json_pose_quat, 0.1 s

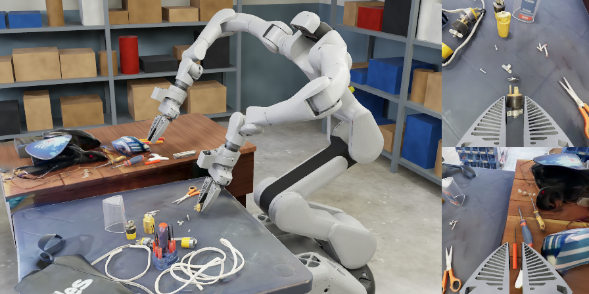R 573 -261 183, 56 14 -82, 23 -97 -1, 24. L 487 142 48, 40 -11 -91, 4 -99 14, 34. Camera 989 1682 864, -33 -88 -34, -94 35 0
{"right": {"position": [0.573, -0.261, 0.183], "rotation": [0.038, -0.948, -0.110, -0.298], "gripper": 0.024}, "left": {"position": [0.487, 0.142, 0.048], "rotation": [0.062, 0.976, 0.034, 0.205], "gripper": 0.034}}

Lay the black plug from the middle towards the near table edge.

{"right": {"rotation": [0.038, -0.948, -0.110, -0.297], "gripper": 0.025}, "left": {"position": [0.474, 0.135, 0.044], "rotation": [0.062, 0.976, 0.031, 0.205], "gripper": 0.031}}
